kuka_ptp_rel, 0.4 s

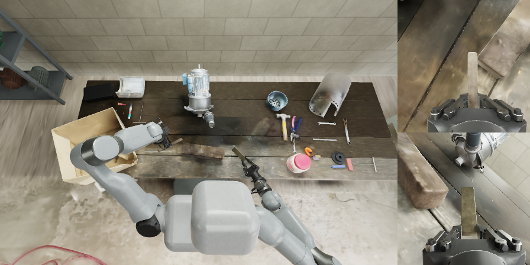R joints 37 -41 -120 138 8 -4 1, 319 -255 102, 81 32 -50, 57 -66 50, 28. L joints 101 64 -38 -112 -99 20 18, 409 211 119, 10 -19 -98, -88 -48 0, 18. Camera 66 13 1278, 34 2 -94, 1 -100 -1

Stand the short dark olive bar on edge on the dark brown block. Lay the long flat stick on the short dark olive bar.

R: PTP_REL {A1 3.56, A2 2.20, A3 -9.36, A4 -2.83, A5 -18.12, A6 4.03, A7 10.22}
R: GRIP(11.6)
L: PTP_REL {A1 1.14, A2 4.53, A3 -4.87, A4 -0.02, A5 3.96, A6 -1.63, A7 3.14}
L: GRIP(1.7)
